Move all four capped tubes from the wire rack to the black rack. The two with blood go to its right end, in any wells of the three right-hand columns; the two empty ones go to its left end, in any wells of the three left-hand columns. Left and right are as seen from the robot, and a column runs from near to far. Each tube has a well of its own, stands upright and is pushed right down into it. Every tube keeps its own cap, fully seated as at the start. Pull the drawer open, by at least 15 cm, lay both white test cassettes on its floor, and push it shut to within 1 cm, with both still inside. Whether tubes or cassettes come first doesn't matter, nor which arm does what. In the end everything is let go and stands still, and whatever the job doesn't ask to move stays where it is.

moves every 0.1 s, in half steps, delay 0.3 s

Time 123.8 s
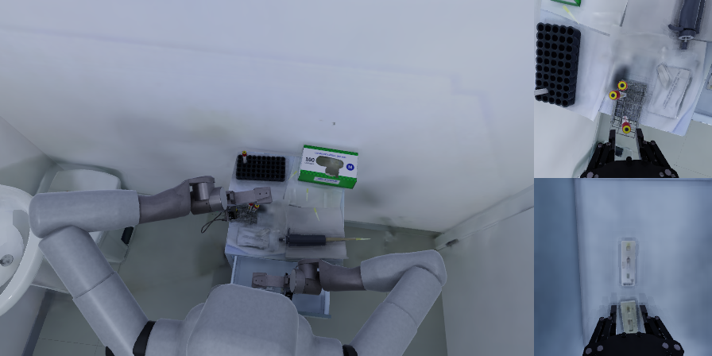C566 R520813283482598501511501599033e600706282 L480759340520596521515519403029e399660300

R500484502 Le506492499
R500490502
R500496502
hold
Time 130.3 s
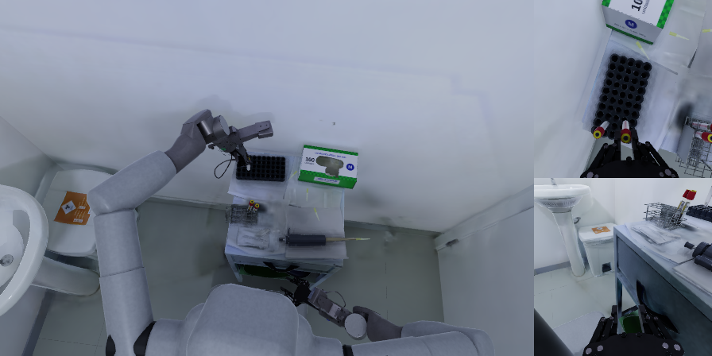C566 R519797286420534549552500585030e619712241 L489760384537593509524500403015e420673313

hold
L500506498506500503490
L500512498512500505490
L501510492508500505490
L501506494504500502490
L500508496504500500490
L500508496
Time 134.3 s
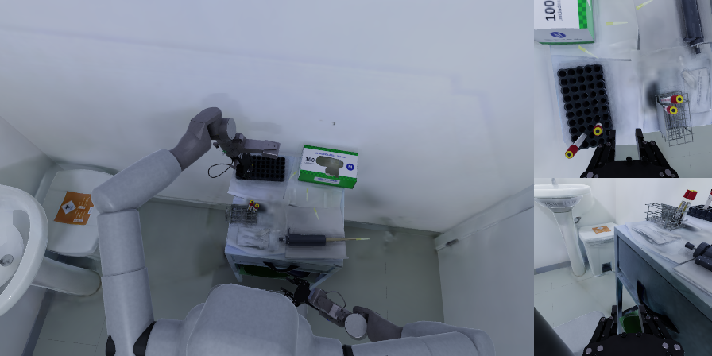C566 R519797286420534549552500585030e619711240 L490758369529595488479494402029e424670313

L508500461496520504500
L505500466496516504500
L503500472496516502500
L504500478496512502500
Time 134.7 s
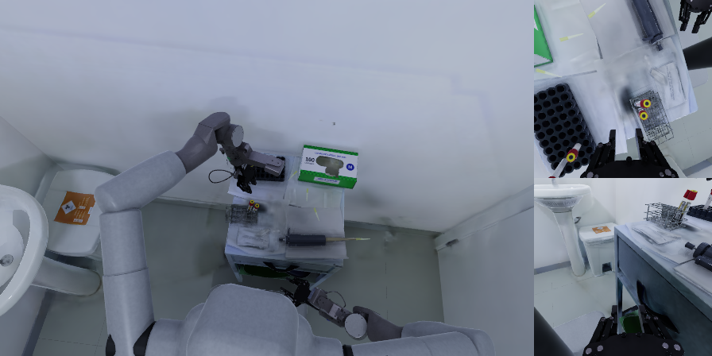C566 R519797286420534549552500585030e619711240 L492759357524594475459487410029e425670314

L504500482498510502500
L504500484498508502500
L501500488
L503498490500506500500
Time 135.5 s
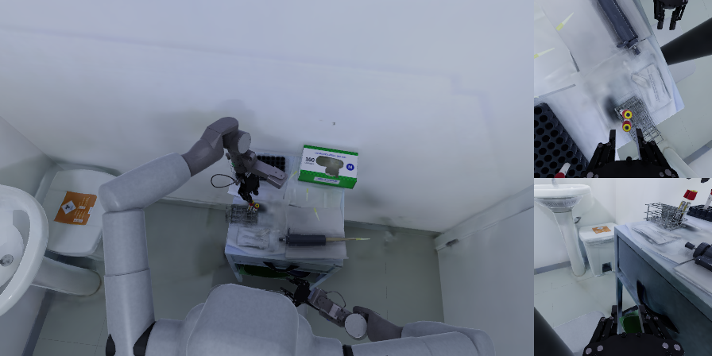C566 R519797286420534549552500585030e619711240 L493759349518593468448482417029e427669314

hold
hold
hold
hold
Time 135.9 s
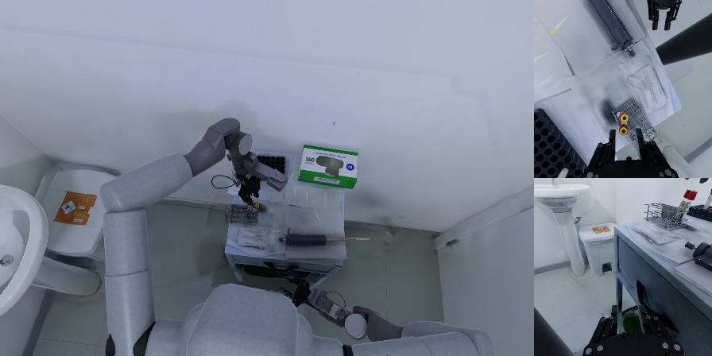C566 R519797286420534549552500585030e619711240 L493759347517593467446481418029e429668313

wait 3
L498512498498504500500
L496526498498508500500
L494538497498508500500
L494540495498508500500
L494532497498506500500
L496524498498506500500
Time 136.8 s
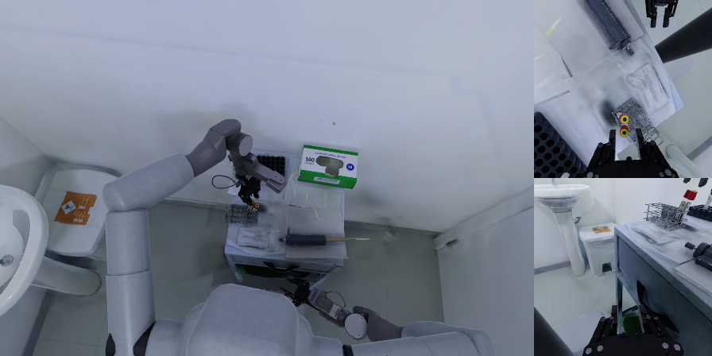C566 R519797286420534549552500585030e619711240 L493762347516593466442481421029e430669314

L496514500498502500479
L498506500498500502479
L498502500500500502488
L498502500500500500494
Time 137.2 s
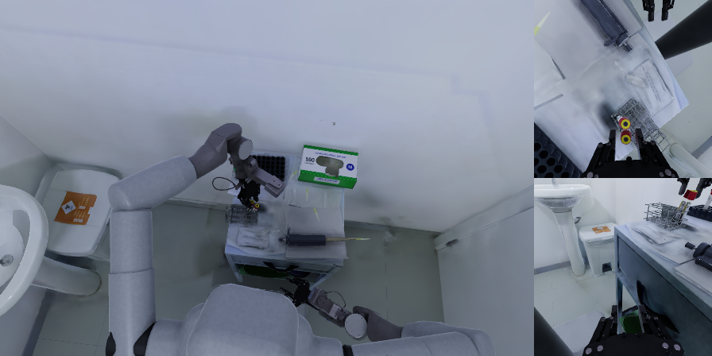C566 R519797286420534549552500585030e619711240 L493767346515592465438481424025e431673315

L498502500500500500494
L498502500500500500494
L504474504
L507444507
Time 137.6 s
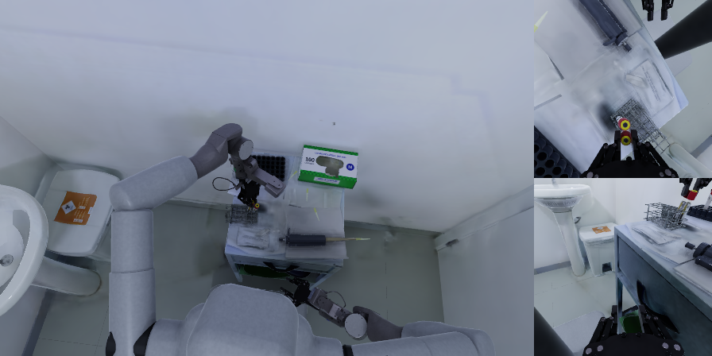C566 R519797286420534549552500585030e619711240 L492768346515592464438480424015e431673315

L515424513504486498490
L517420516506474497490
L520442522506468497490
L527466531508466497490
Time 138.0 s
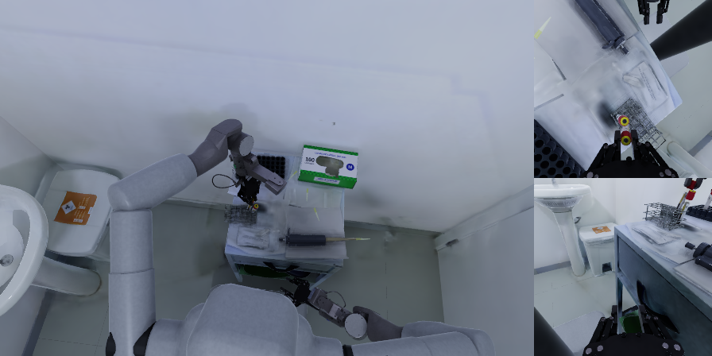C566 R519797286420534549552500585030e619711240 L493761347515592464440480423015e431670314

L533488535508464499490
L536496540506464499490
L540502542506464497490
L540506544506464497490
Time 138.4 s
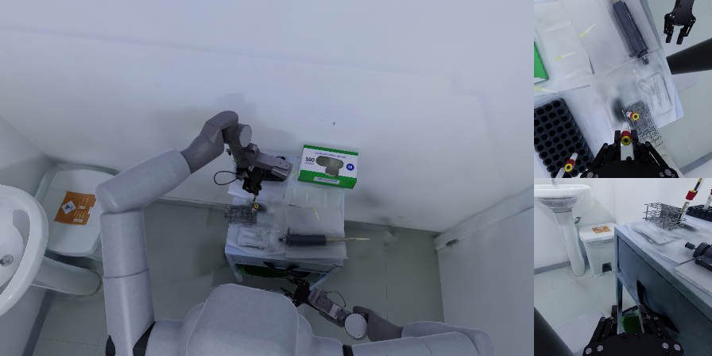C566 R519797286420534549552500585030e619711240 L498752353524593474460485409015e428665312

L538506542506464497490
L542506544506464497490
L540506542506464497490
L540506542506464497490
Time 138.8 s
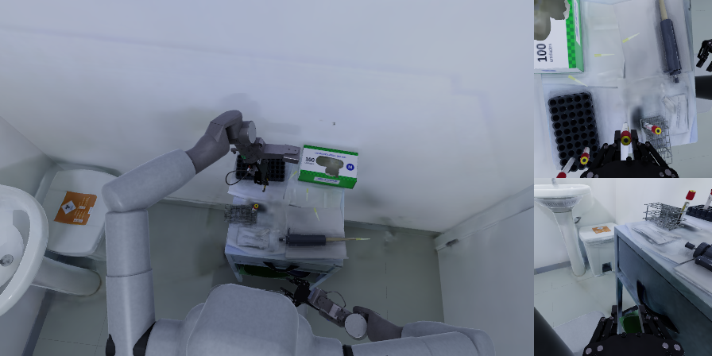C566 R519797286420534549552500585030e619711240 L506752362531594487486491401015e431666313

L524504522502480498490
L522508518502482498490e509530509
L524512526502476498490e507536509
L526512519500478496490
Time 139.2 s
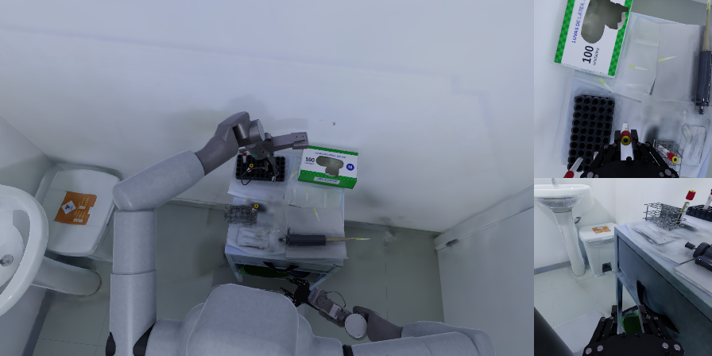C566 R519797286420534549552500585030e619711240 L513753371535594500511496401015e435670314

L521514514502482496490
L515514509502484498490
L512514505500488500490
L512512503500490498490
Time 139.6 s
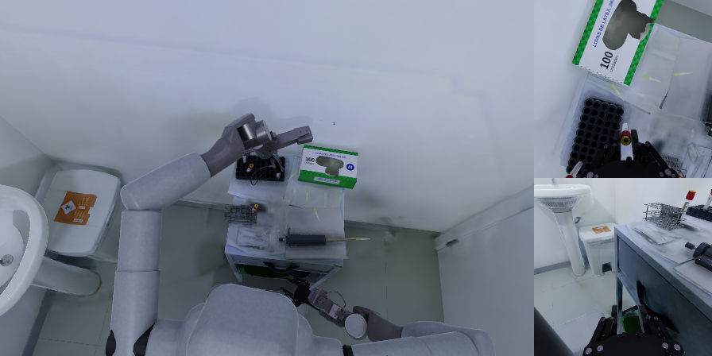C566 R519797286420534549552500585030e619711240 L516755375535594507525498403015e437674315

L508510505500492498490
L506512503500492498490
L506512505502490500490
L506512501500492500490
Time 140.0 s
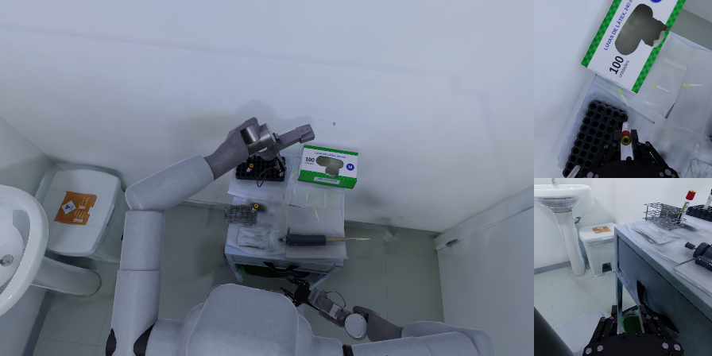C566 R519797286420534549552500585030e619711240 L519758378535593512535499406015e438678316

L506506497
L502502496e502494498
hold
hold
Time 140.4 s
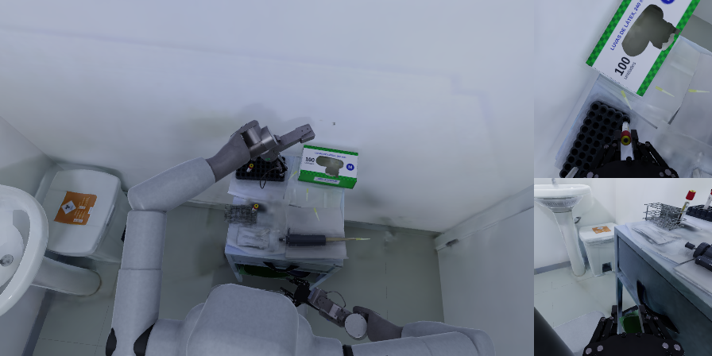C566 R519797286420534549552500585030e619711240 L520760379534593515540500408015e438680316

hold
hold
hold
hold
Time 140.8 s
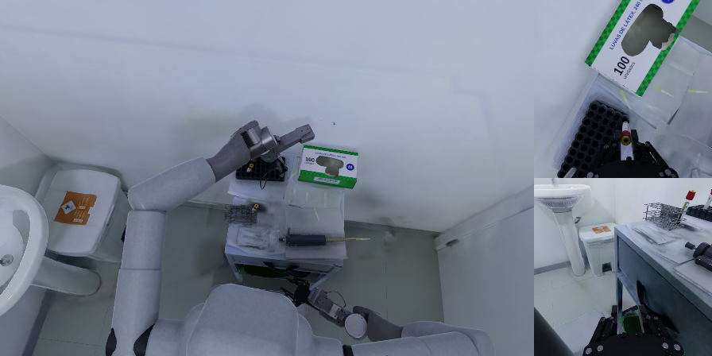C566 R519797286420534549552500585030e619711240 L520760379534593515541500409015e438680316

L500506502498500498490
L498510504494500495490
L495512506494500497490
L493516507
L498518504498498498490
L498516502
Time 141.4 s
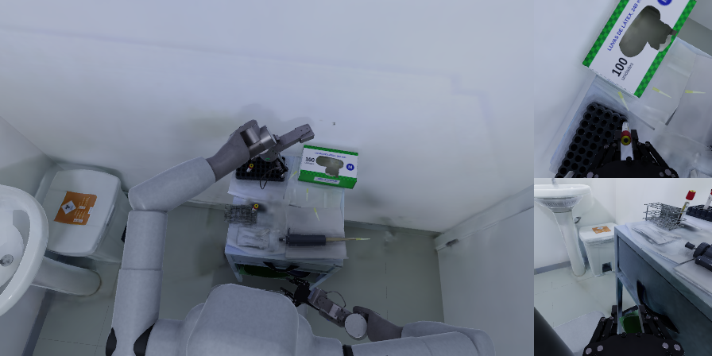C566 R519797286420534549552500585030e619711240 L520761379536592512540497408015e439680316

L498514504
L498514504
L498516500
L498516500
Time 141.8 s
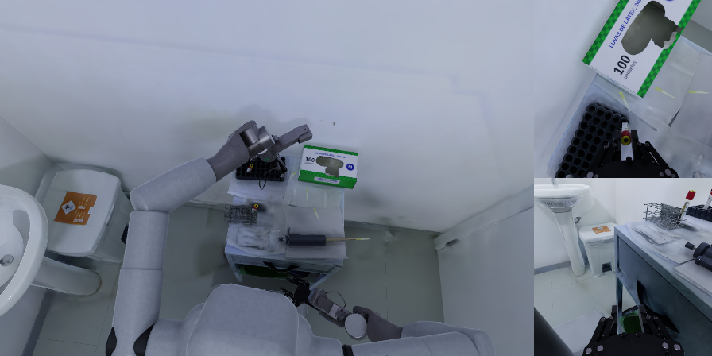C566 R519797286420534549552500585030e619711240 L520763379537592512540496409015e439682316

L498516500
L498516502
L498516502
L498518502
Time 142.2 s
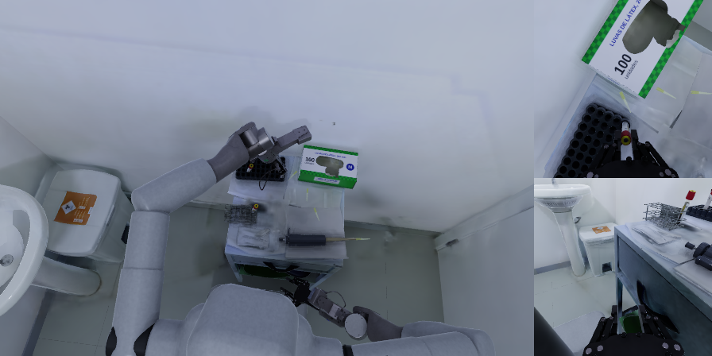C566 R519797286420534549552500585030e619711240 L520766379537592512540495409015e439683317

L498516502
L500500500
L500500500500500500490
hold
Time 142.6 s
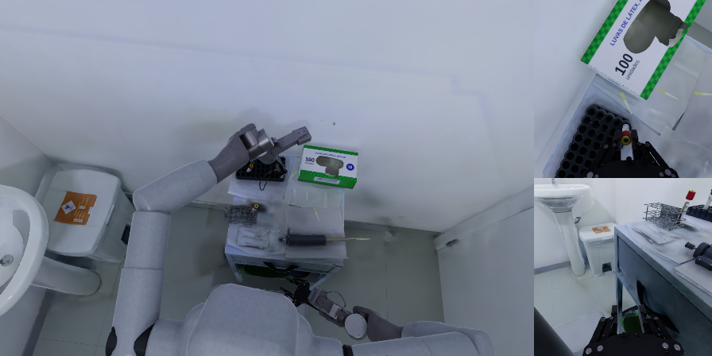C566 R519797286420534549552500585030e619711240 L520767380537592512540496409015e440684317

hold
hold
hold
L498502500500500500516
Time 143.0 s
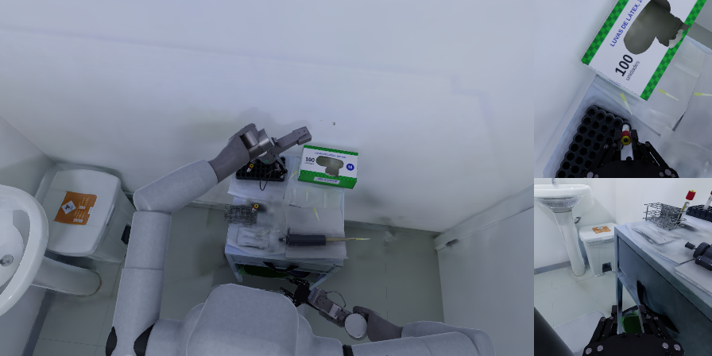C566 R519797286420534549552500585030e619711240 L520767380537592512540496409015e440684317

L498502500500500500516
L500502500500500500512
hold
hold
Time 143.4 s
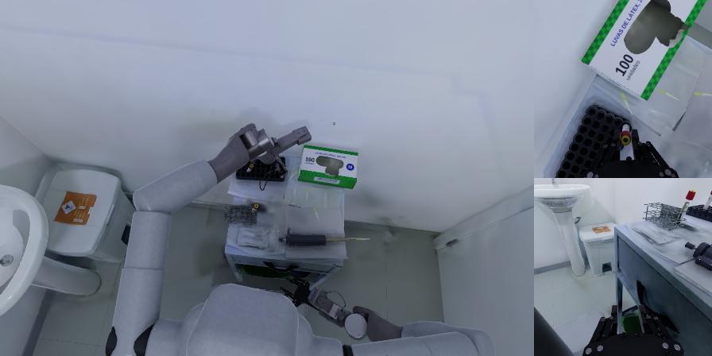C566 R519797286420534549552500585030e619711240 L520767380537592512540496409022e440685317

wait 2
L500474500502504502500
L500450500501506506500
L493442489503510508500
L484448478505512511500
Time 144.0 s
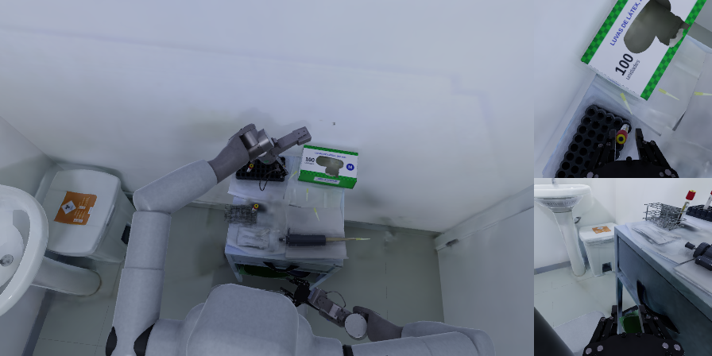C566 R519797286420534549552500585030e619711240 L520767380537592512540496408029e439684317

L470472459505510511500
L465492446505508509500
L466502436501510506500
L468500437501512506500
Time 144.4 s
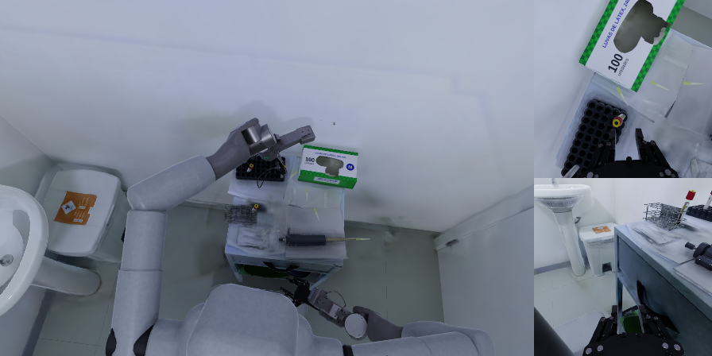C566 R519797286420534549552500585030e619711240 L518758376532594512534500406029e438677316

L466500438501510508500
L466500438501510508500
L468500441503510508500e467464485
L469500445503508506500e475460484
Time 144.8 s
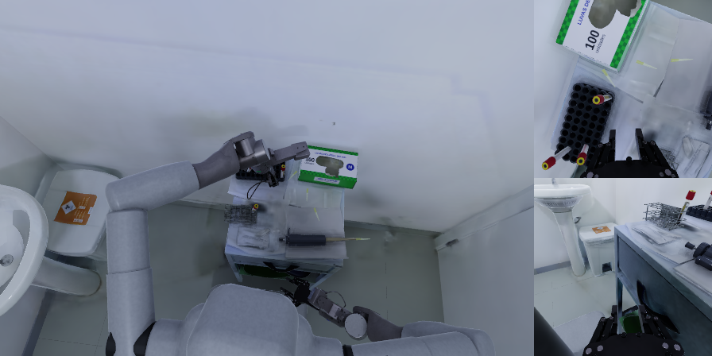C566 R519797286420534549552500585030e619711240 L510758365528595513527505404029e427673314

L475500465501506506500
L479500472502504504500
L481500472502504504500
L483500470500504504500e495470487
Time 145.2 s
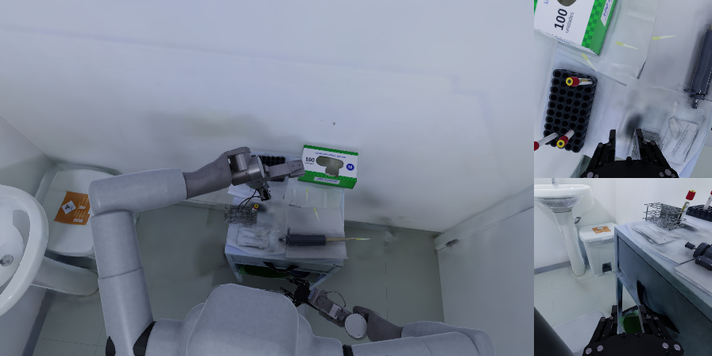C566 R519797286420534549552500585030e619711240 L504759354524596513521508403029e421667312

L486500477500504504500e501464486
L485498487502504504500
L489500487
L491500487502502502500
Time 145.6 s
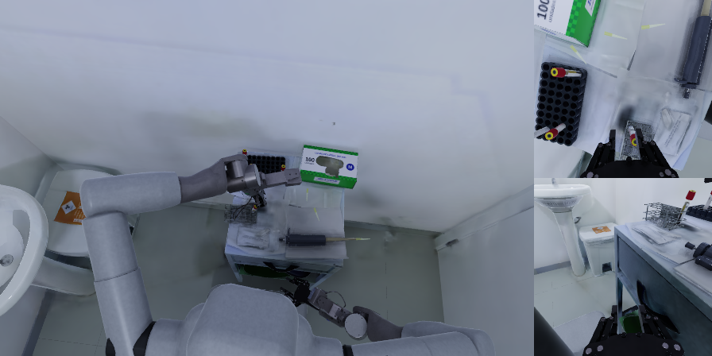C566 R519797286420534549552500585030e619711240 L501759349522597513518509402029e418664310

L491500485e505476490
L492500483e507472489
L489498491502502504500
L493498493
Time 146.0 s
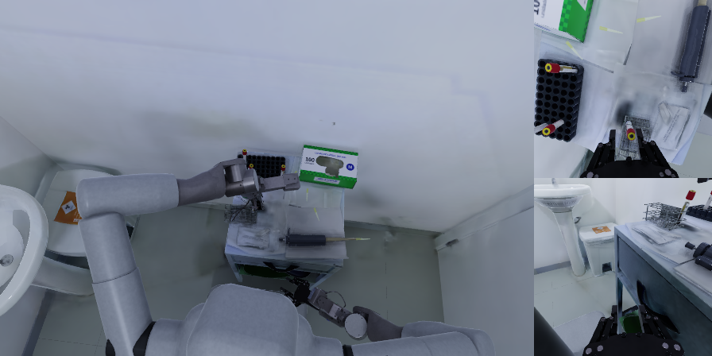C566 R519797286420534549552500585030e619711240 L499760346521597513516510402029e418662309

L498500496
hold
hold
hold
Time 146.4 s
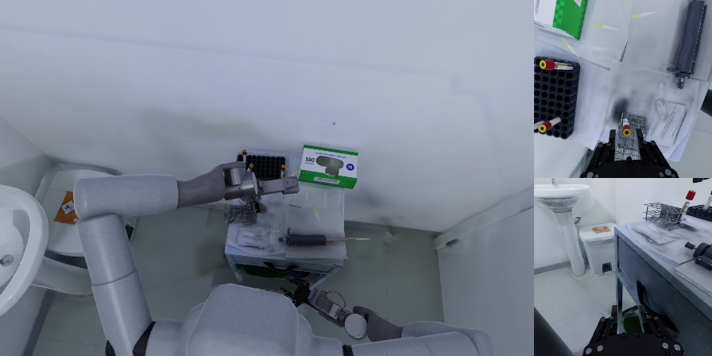C566 R519797286420534549552500585030e619711240 L498759344520597513515510402029e419658308

hold
L494512499
L492526499500500498500
L490536499
L488540499500500498500
L492530499
L494524495
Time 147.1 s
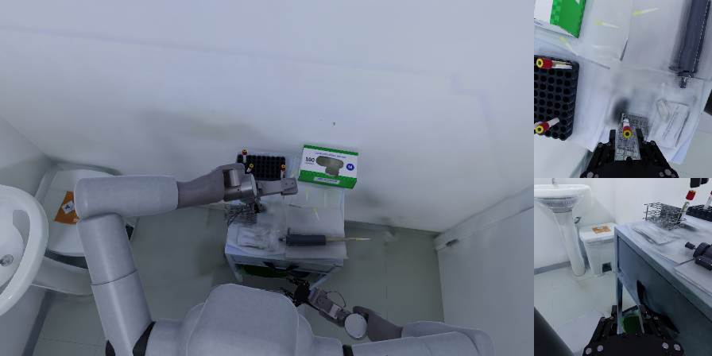C566 R519797286420534549552500585030e619711240 L497762345520597514515511402029e418660308

L498512498502500500479
L498506498500500500479
L500502498498500500488
L500500500500500500494
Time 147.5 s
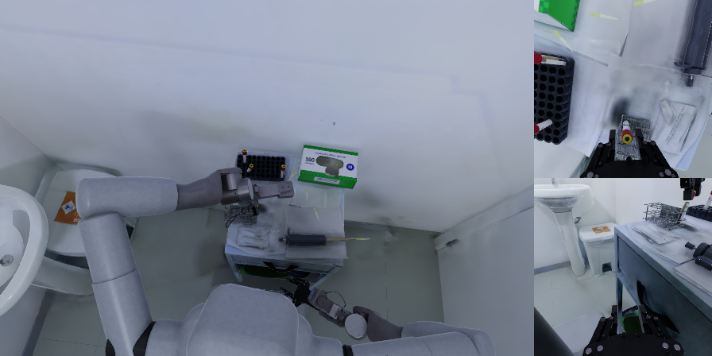C566 R519797286420534549552500585030e619711240 L496768345520597515515512402025e418662309

L500500500500500500494
L500502500500500500494
L506474497
L511448495
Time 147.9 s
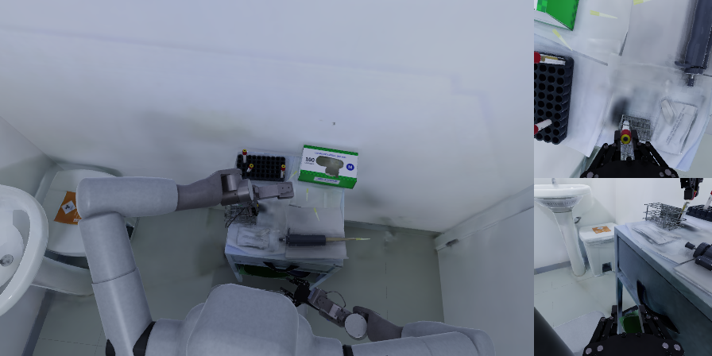C566 R519797286420534549552500585030e619711240 L496768345520597515515512402015e418663309

L516422496500498496490
L516416496501496494490
L520438524501492492490
L523464548499490492490
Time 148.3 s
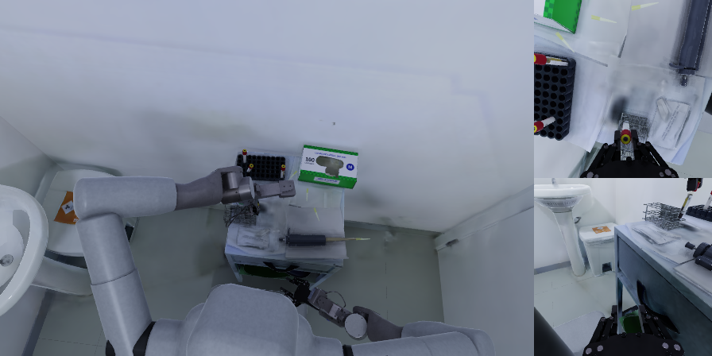C566 R519797286420534549552500585030e619711240 L497762343520597514516511402015e417660308

L520486564499488492490
L520500568499490494490
L520506568497490494490e537512514
L520506568499490494490e537514514
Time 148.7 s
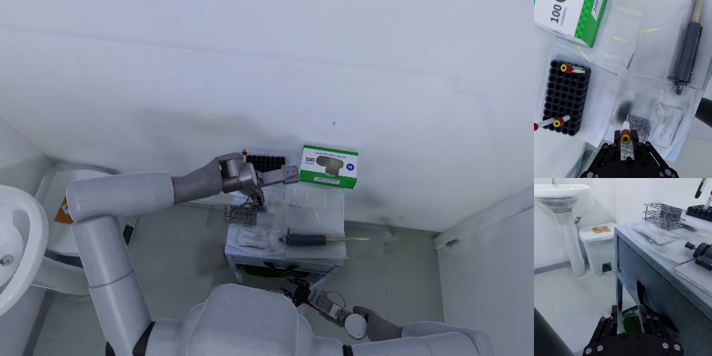C566 R519797286420534549552500585030e619711240 L501752349524596514522509403015e418657307

L517506570499490494490
L520506568499490494490
L518508568499490494490
L518508562499492494490
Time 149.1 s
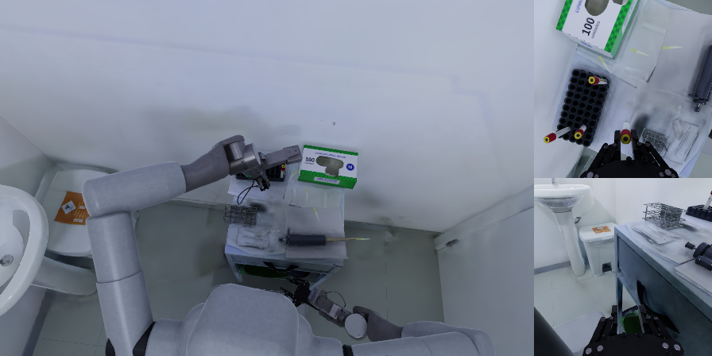C566 R519797286420534549552500585030e619711240 L505752362528595514529506404015e425660310

L510506543500494496490
L507510533500494496490
L507514529498494496490
L507516527
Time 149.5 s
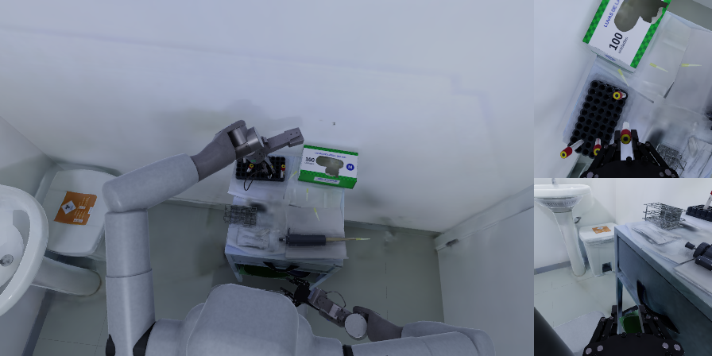C566 R519797286420534549552500585030e619711240 L508754374531594514535503406015e431665312

L508512525500496498490
L504508518
L503510512498498498490
L503512510e499522506
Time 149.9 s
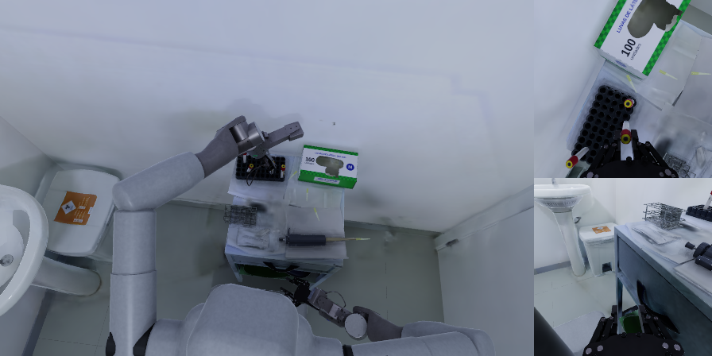C566 R519797286420534549552500585030e619711240 L510756380533593515538501407015e435669314

L501512510500498498490e497524506
L505512507498496496490
L503510508
L503504506
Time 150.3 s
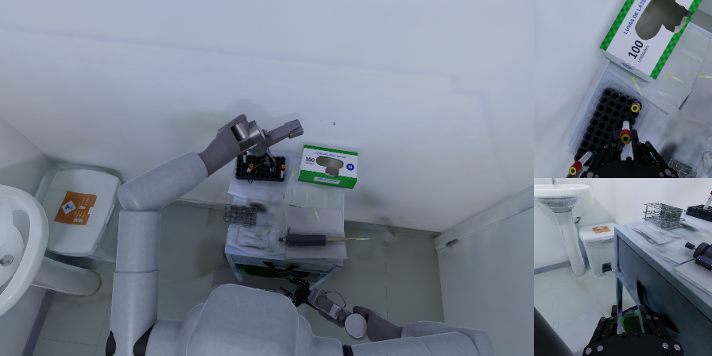C566 R519797286420534549552500585030e619711240 L510758382533593515539501408015e437672315

hold
hold
hold
hold
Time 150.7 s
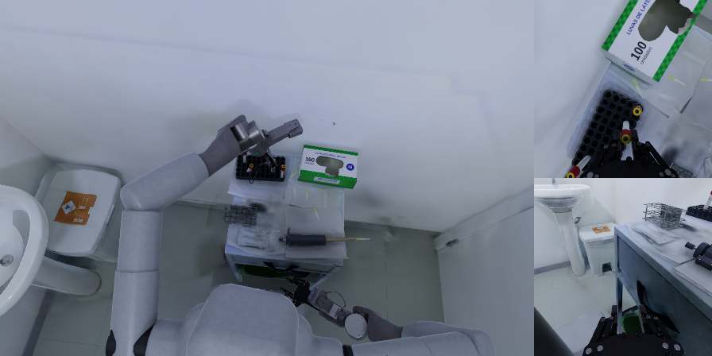C566 R519797286420534549552500585030e619711240 L511760383534593515540500408015e437674315

L502506500504500504490
L502512498507500509490
L503512492505500509490
L503512492503502506490
L502512496
L502512496502500502490
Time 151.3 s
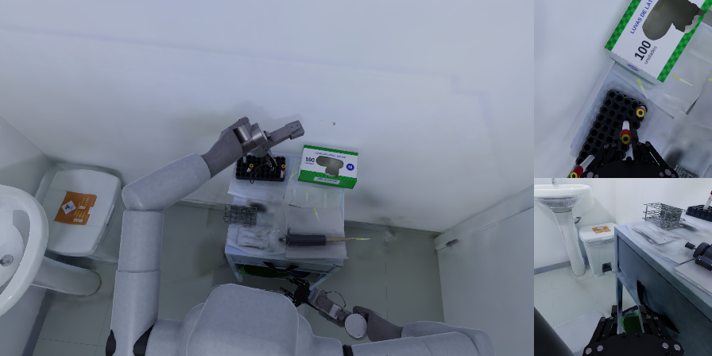C566 R519797286420534549552500585030e619711240 L511761384530594518540505409015e438674315

L500514498
L502514496
L502514496
L500514498
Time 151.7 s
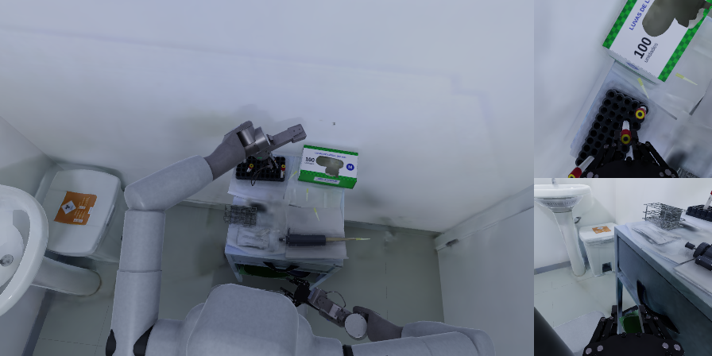C566 R519797286420534549552500585030e619711240 L511763384528594520540508409015e439675315

L500514500
L500512500
L500512502e498518504
L500514502e496520504
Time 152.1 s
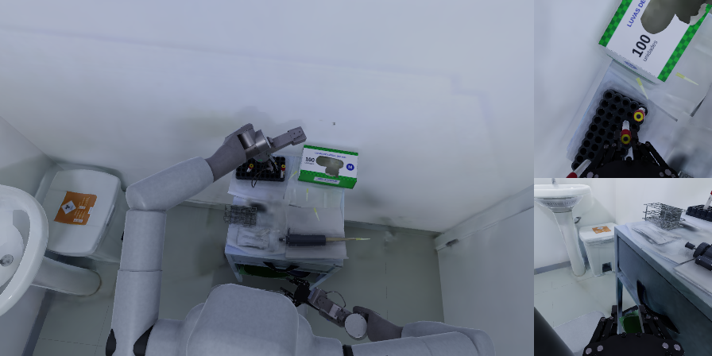C566 R519797286420534549552500585030e619711240 L511766383528594520540507409015e439676316

L500514498
L500500500
L500500500
hold
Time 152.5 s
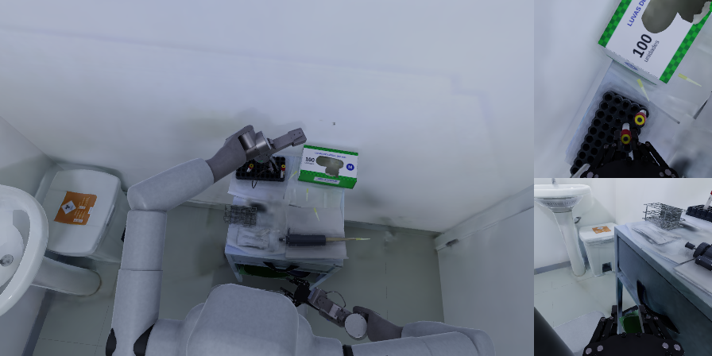C566 R519797286420534549552500585030e619711240 L512768384529594520540508409015e438679316

hold
hold
hold
L498502500502500500516
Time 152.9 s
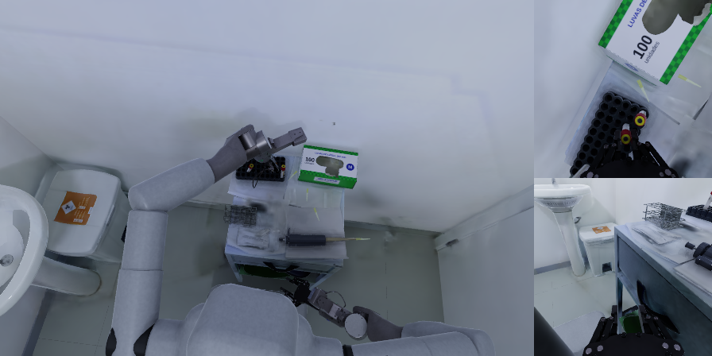C566 R519797286420534549552500585030e619711240 L512768384529594520540507409015e439679316

L498502500502500500516
L500502498500500498512
hold
hold
hold
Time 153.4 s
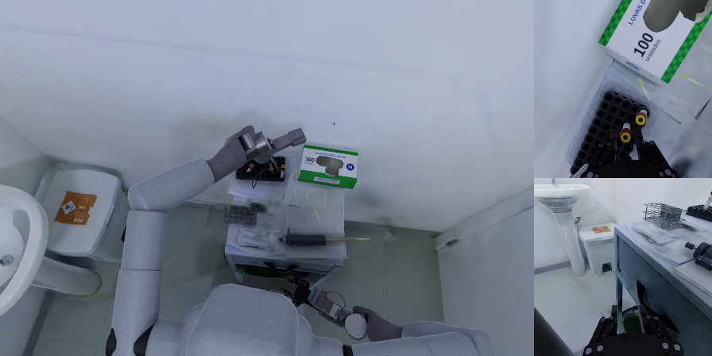C566 R519797286420534549552500585030e619711240 L511768384528594521540508409028e438679316

hold
L500472500
L500446500
L488420499500500500510
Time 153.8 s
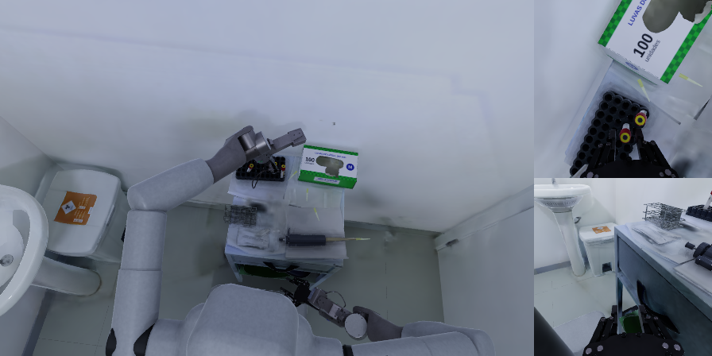C566 R519797286420534549552500585030e619711240 L512768384529594521540508409029e438679316

L473414493500500500510
L466428495502500500507
L469448493
L483474492
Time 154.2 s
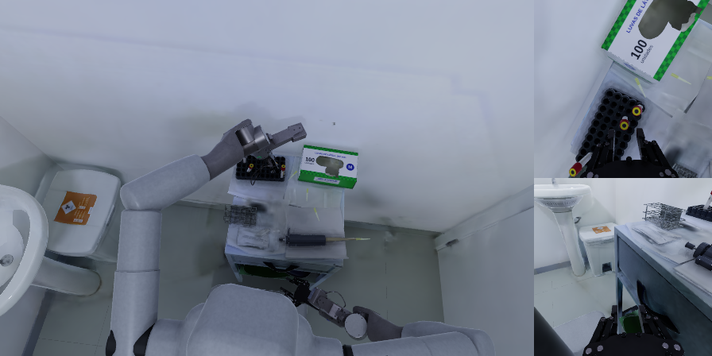C566 R519797286420534549552500585030e619711240 L511760383529594520540507409033e436674315

L494490497
hold
hold
hold
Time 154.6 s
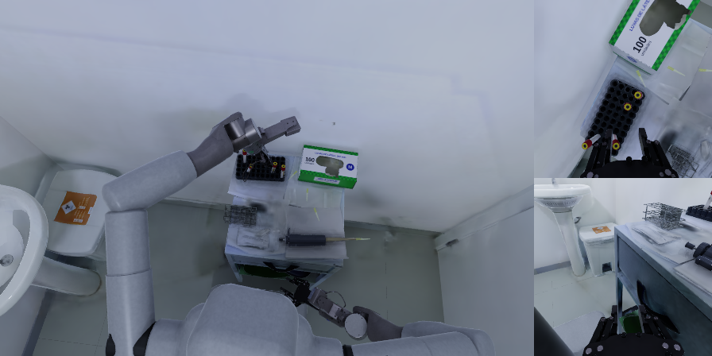C566 R519797286420534549552500585030e619711240 L505749381529594520540508409039e430667313

hold
hold
hold
hold
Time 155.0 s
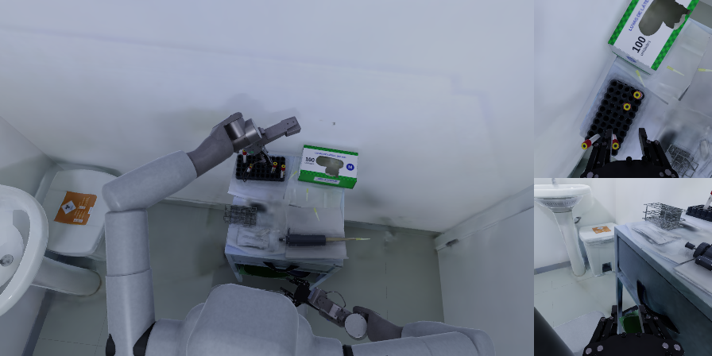C566 R519797286420534549552500585030e619711240 L505749381529594520540508409039e430667313

hold
hold
hold
hold
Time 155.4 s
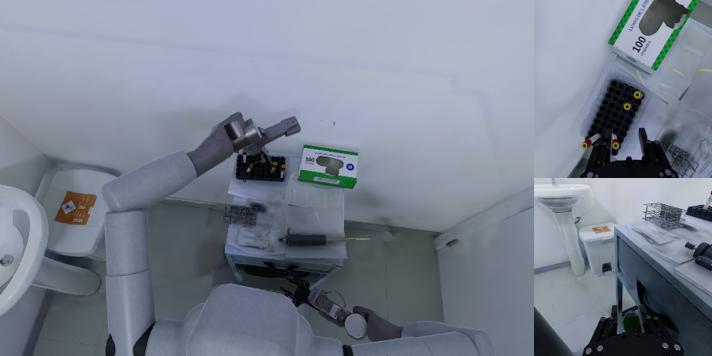C566 R519797286420534549552500585030e619711240 L505749381529594520540508409039e430667313

hold
hold
hold
hold
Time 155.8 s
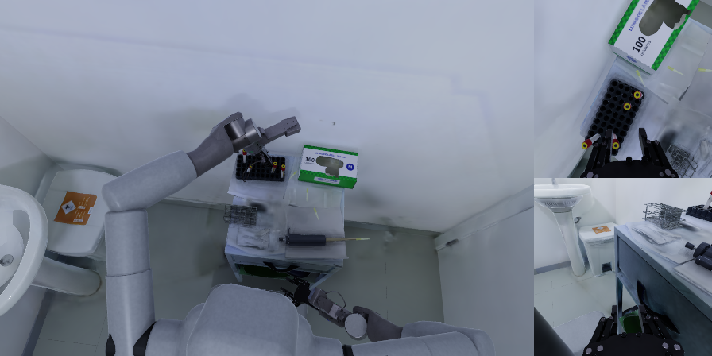C566 R519797286420534549552500585030e619711240 L505749381529594520540508409039e430667313

done
